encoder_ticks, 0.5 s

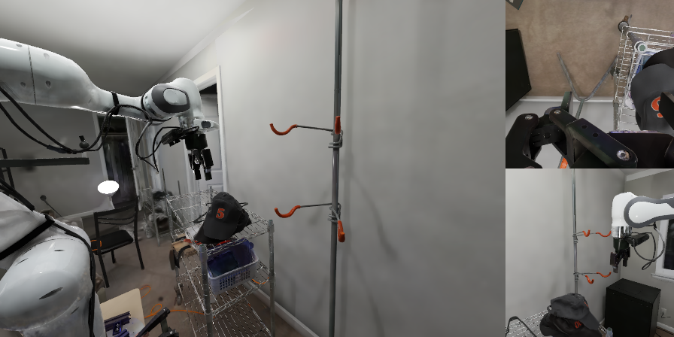R joints 3 -33 13 -126 -1 95 12, 369 98 310, 6 -13 -99, -4 99 -13, 88. Camera 135 -519 444, 59 79 -15, 80 -60 -4
2082,1672,2194,611,2035,3130,2190,88

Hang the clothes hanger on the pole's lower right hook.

2098,1695,2262,686,2072,3124,2290,88
